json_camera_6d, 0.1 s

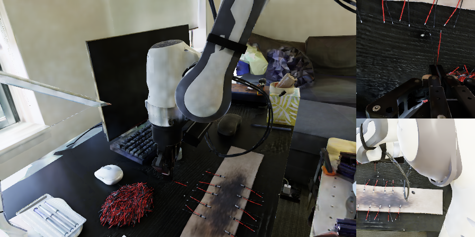R -26 153 663, 0 90 43, -38 40 -84, 4. Camera 497, -5 -90 -44
{"arm": {"position": [-0.026, 0.153, 0.663], "rotation": [0.927, 0.163, -0.338, -0.375, 0.400, -0.836], "gripper": 0.004}}

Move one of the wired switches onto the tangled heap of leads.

{"arm": {"position": [-0.070, 0.165, 0.661], "rotation": [0.923, 0.171, -0.344, -0.384, 0.416, -0.824], "gripper": 0.000}}
